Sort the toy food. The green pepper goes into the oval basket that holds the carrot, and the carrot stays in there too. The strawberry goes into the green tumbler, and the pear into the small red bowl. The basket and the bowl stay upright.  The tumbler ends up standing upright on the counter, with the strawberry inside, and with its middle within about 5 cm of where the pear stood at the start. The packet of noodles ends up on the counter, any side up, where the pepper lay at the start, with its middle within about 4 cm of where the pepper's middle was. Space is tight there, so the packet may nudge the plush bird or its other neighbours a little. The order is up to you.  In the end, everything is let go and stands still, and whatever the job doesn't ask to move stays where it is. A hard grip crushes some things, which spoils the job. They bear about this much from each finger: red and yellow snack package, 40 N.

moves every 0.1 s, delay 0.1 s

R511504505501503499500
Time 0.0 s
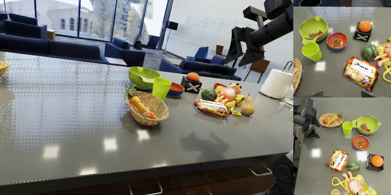C524 R587517410470566569593502537075

R521509510501507499500
R541518519502513498500
R554526525502516497500
R562530530503517495494
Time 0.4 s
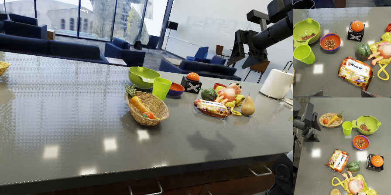C524 R596520413477565572596502528075

R563530534504517495494
R562529536505516494500
R562530538506515494500
R563534540505514493500
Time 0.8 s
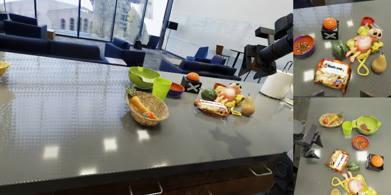C524 R617528422495564577600498508069

R563538541503513493500
R561538541503512492500
R560536540503510492500
R550532533503508493500
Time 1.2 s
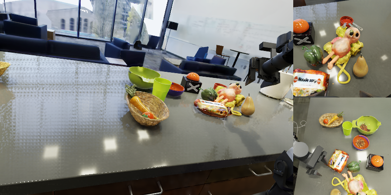C524 R637539433511562578599493492068

R543528528502506494500
R530522520501504495500
R522518516501502496500
R514514509500501497500
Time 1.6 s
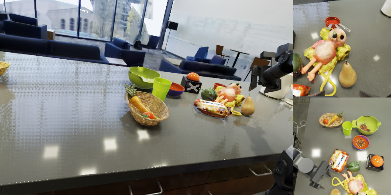C524 R650546441519559579598489485068

R509511505
R505511501
R503512500497500499500
R503513499496501499500
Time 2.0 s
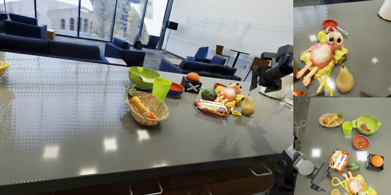C524 R652545443520556580598487484068

R503514499496501500500
R502513498497501500500
R501509498
R501505498
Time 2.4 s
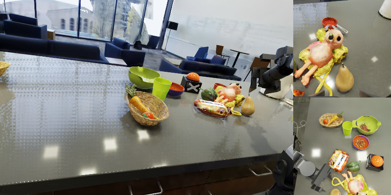C524 R652548443521558579598487484068

R501502499
hold
hold
R504510507499500499500
R508519514
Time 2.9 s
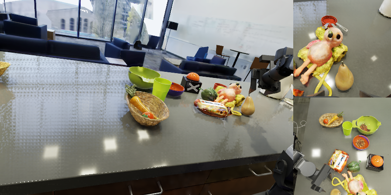C524 R653549443521558578598486484068

R512531524499499498500
R515536529
R514529531501499497500
R511518531503499498500
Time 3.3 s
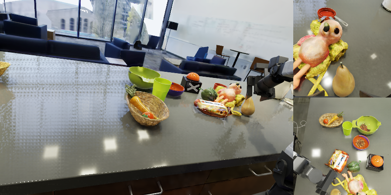C524 R656561448522562575598485484068

R508503528505499498500
R507491527507499498500
R506485522507499498500
R504485518506499498500
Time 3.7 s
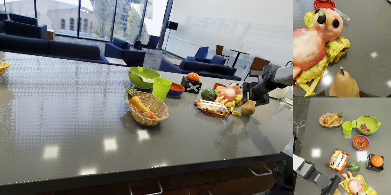C524 R659569454522563575598484485068

R503488513505499499500
R501490509504499499500
R501490508503499499500
R500491507
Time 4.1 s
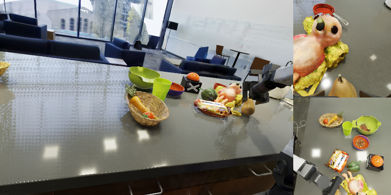C524 R660568456522561576597483485068

R500491506502499500493
R500492506502500500493
R499495504501500500487
R499499501500500500487
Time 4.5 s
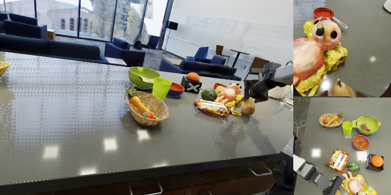C524 R660566458523559578597483484057

R498502500500500501487
R498502499499500501487
R498502499499500501487
R499502499500500501487
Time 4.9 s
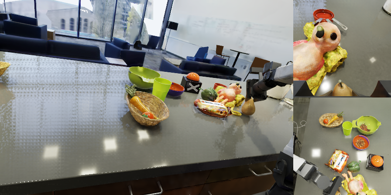C524 R660565458523558578597483484036

R499501499500500501487
R499501499500500500493
R499501499500500500493
R499492498500500500493
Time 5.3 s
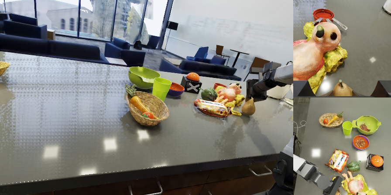C524 R660565458523558578597483484034

R499483496
R498471495
R498460494
R498456494
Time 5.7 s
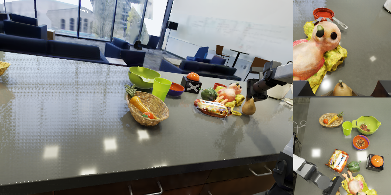C524 R660564458523560577597483485034

R498456493
R498466492
R498475492
R498483493
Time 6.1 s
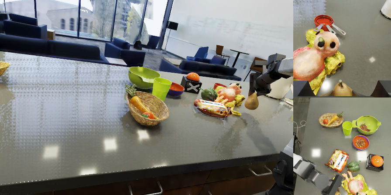C524 R660556458523559577597483485034

R498485494
R499483496
R499482497
R499483497
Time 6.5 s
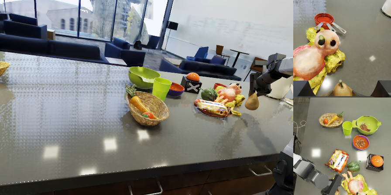C524 R660556456522561576597483485034

R500485499
R500490500
R500498501
R500503501
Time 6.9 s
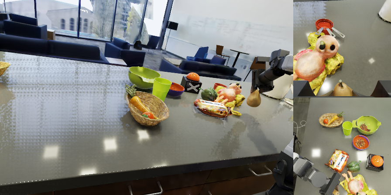C524 R659551456523558578597483484034

R500505500
R500505500
R500505500
R500505500
R500504500
R500504500
R500504500
R500504500
R487500504499497501490
R475495507499495500490
R453486513500490500490
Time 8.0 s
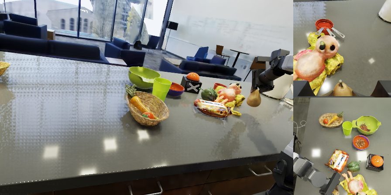C524 R659551456523558578597483485034

R434478520501486500490
R422474522501483500490
R420476521501483500490
R421485518499484500490
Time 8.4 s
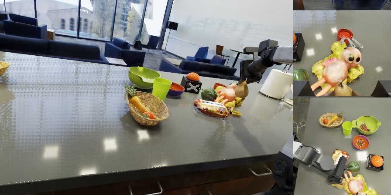C524 R637542463510555583598482500034

R421494516498484500490
R420501514497484500490
R419504513497485500490
R418506512498485500490
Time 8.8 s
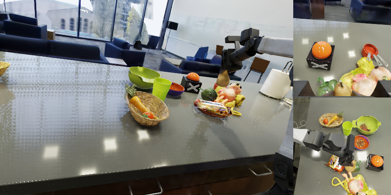C524 R610536469493554584596482519034

R418507511499485500490
R419511510499486500490
R419514509499486500490
R420519509499487500490
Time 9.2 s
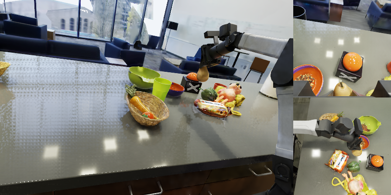C524 R581537473478553582591482537034

R420522508499488499490
R433537509497490498490
R445549510494493497490
R471557509493497497490
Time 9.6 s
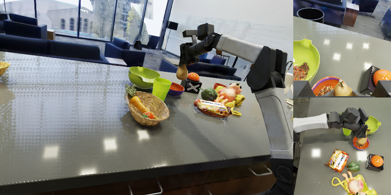C524 R554543476465552578585482550034

R487557507493499496490
R501545504495501497490
R502530506
R501520507
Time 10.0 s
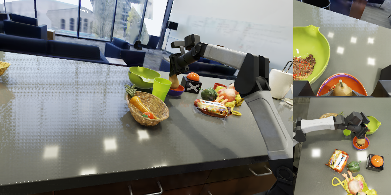C524 R548559476465560572582483554034

R501512507
R501503508503501501490
R502500506503501501490
R502500505
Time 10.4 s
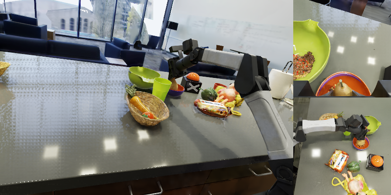C524 R548563477465560572582483554034

R502500505
R503500504501501500528
R503500504501501500528
R503500503501501500522
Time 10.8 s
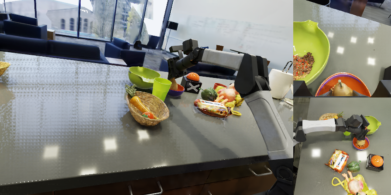C524 R548563477465560572582483554050

R501500503
hold
hold
R500502500
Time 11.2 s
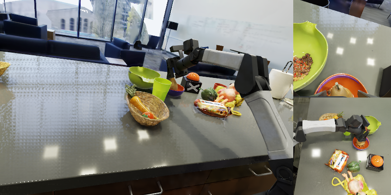C524 R549562478465559573583483553061

R500502500
R500502500
R500502499
R500502500
R499502499
R500502499
R500502499
R500502499
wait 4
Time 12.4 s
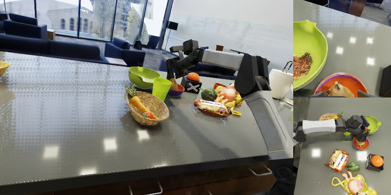C524 R549563478466559573583483553061

hold
R503487493
R506476486
R507458467499496497500
R506435451499491495500
R496431433498479488500
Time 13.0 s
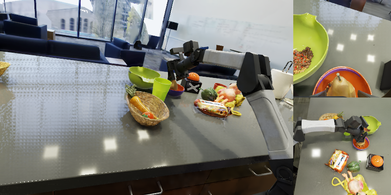C524 R551563474467563570582483554061

R483440420496468483500
R472468411492458478500
R469493408488452475500
R474506412488449476500
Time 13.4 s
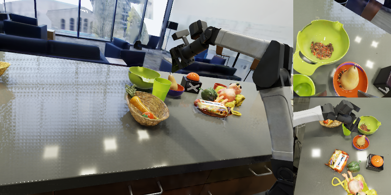C524 R544545454459569560561472574061

R480506415490447478500
R482500419493446483500
R480496420495444487500
R479497421496443490500
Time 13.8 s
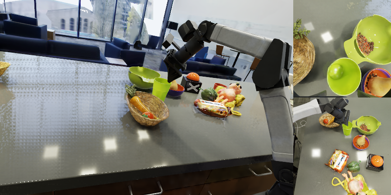C524 R535551431453584529512473596061

R478502423496442492500
R480508426495442495500
R480510428495443497500
R484510438495450499500
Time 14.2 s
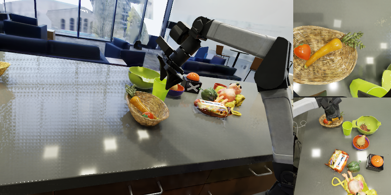C524 R526554410453588499457478588061

R486508447496456501500
R490507460496467501500
R494508470496475501500
R497507480496484500500
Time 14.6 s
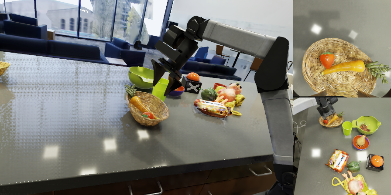C524 R521556396457588480426479564061

R499506486496490500500
R500504489496494500500
R500503490496496500500
R500502490496497499500
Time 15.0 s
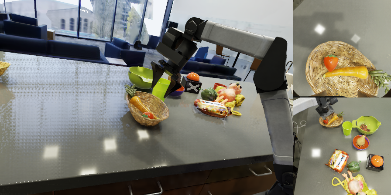C524 R521557393459588476421479558061

R500502491496498499500
R500501492497498499500
R499500495
R498497498
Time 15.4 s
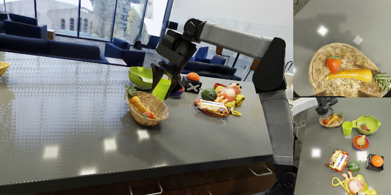C524 R521558391461588472420482557061

R498497500
R498497502
R499498502
R499499501
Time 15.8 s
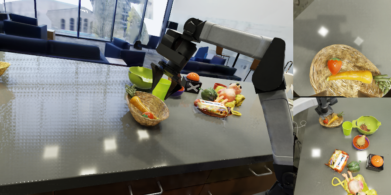C524 R521558391460587472419482556061

hold
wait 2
R497511495500499496496
R494521490499498493500
R491535483499497487500
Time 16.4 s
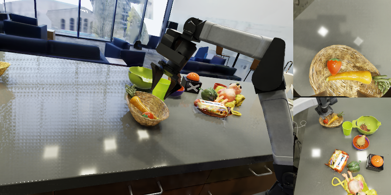C524 R520558390461587471419482556056

R490545480499497482500
R493543483500499483500
R496535487501501485500
R501522494502503490500
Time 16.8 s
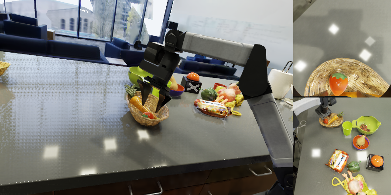C524 R515572382476591466413496550057

R502514499502503493500
R503510502502503495500
R502510502502503496500
R502508502502502497500
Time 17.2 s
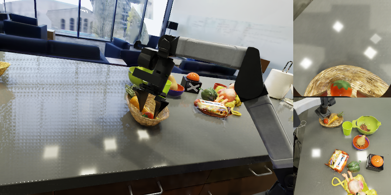C524 R515576380481592466414501550057

R502506503502502498500
R503506503502502498500
R503505504501502498500
R503504504501502498495
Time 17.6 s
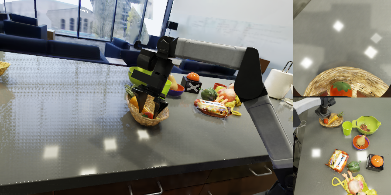C524 R515577379482592467414501551057

R502502503501502498495
R501502503501502499490
R501502502501501499490
R500502502500500500490
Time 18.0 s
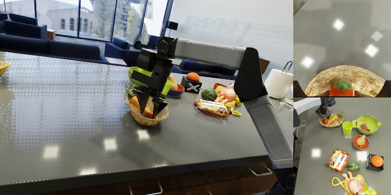C524 R515577380482593468415502552045

R500502501500500500490
R500502501500500500495
R500502501500500500490
R500502501500500500495
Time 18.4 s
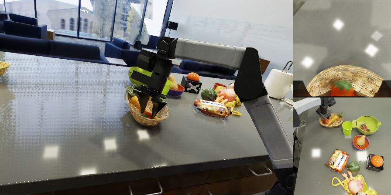C524 R515577380482593468415502552041

R500502500500500500495
R500492500501500502495
R500481500502500504505
R500468500504500506500
R499454500505500509500
R499448500506500510500
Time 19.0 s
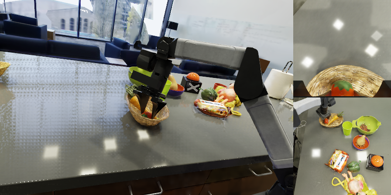C524 R515577380482593468415501552041

R499443500506500511500
R500452499505500509500
R503464498503500506500
R505474497501500504500
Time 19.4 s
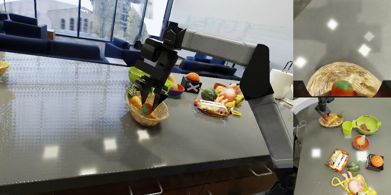C524 R514568381476593473415493552041

R504478496501499503500
R504478496501499503500
R503478496501499503500
R503478497501500504500
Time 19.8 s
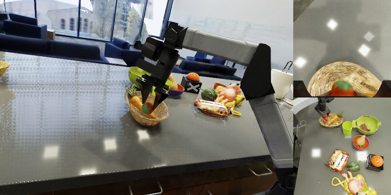C524 R514567381476593472415493552041

R501481498501500504500
R500489498
R499498498
R499506498
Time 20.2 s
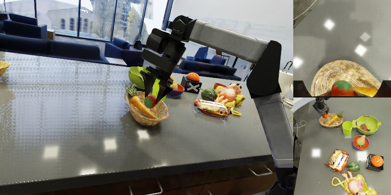C524 R515560380472593475415489552041

R499507499
R499507499
R499507499
R499507500
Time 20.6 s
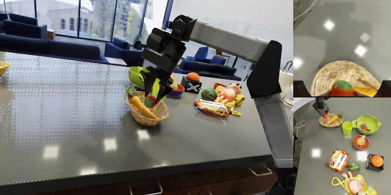C524 R515560380472592474415488552041

R500506500
R500506500
R500506500
R500506500
R500505501
R499504501
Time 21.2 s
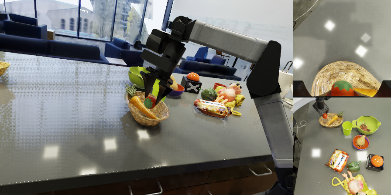C524 R515561380472592473415490552041

hold
hold
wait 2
R503491511501511500500
R506484520502522500500
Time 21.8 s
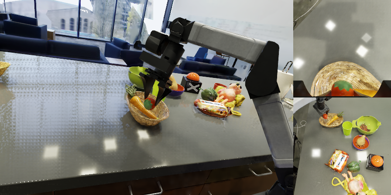C524 R515562380473592473415490552041

R511475533503537501500
R514469545504547502500
R517467550503554503500
R518464552503557505500
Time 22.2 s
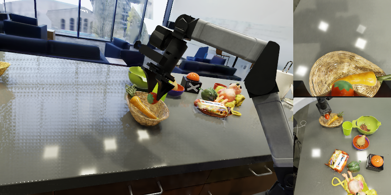C524 R517558389466593483436490576041

R518470551502558506500
R519477549500558507500
R518483550498558508500
R518487551497558510500
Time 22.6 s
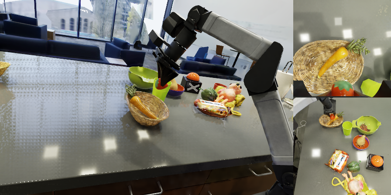C524 R523549405457590506485486598041

R518488553498558513500
R519490552498558514500
R518491550498555516500
R516492548499551517500
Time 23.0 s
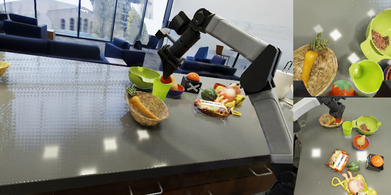C524 R529547421457586527540491591041

R511494540500541515500
R508495531500533513500
R503493519501521509500
R501494511502513506500
